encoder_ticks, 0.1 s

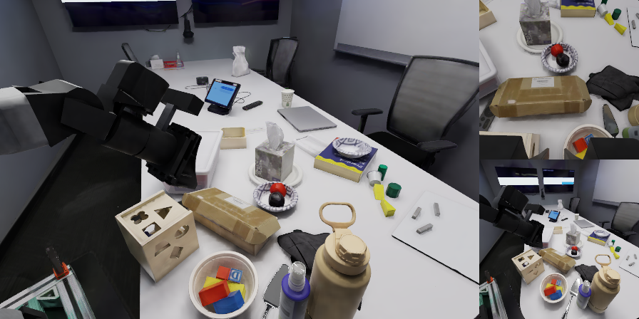R joints 3 73 71 -43 1 1, 332 15 274, 72 2 -69, 4 -100 0, 17. Camera 135 -328 561, 60 60 -52, 69 -72 -4
2083,2875,2860,1562,2059,2054,17

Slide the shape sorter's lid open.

2213,2876,2862,1425,2132,2175,1
